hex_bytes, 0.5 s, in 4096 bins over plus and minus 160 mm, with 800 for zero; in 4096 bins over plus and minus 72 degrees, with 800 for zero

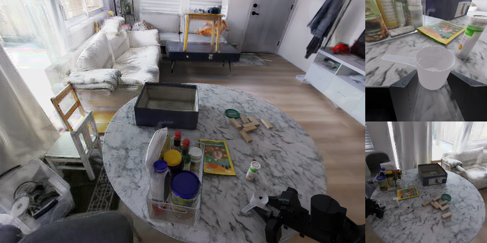R 293 569 290, -64 43 64, 71 0 71, 42. Camera 595, 4 63 78, 100 -6 0

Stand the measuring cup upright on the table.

78E7EE8348077FB7FB42D
